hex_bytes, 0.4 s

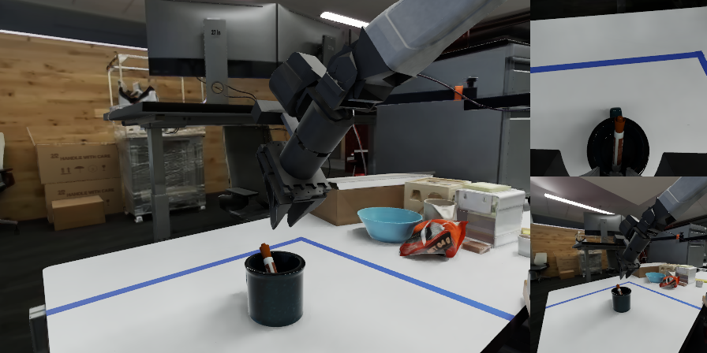R 26 139 483, -37 69 62, 88 4 48, 28. Camera 311, 0 14 99, 100 2 0

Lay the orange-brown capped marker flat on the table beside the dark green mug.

7EB7F88937ED7F980A9E4
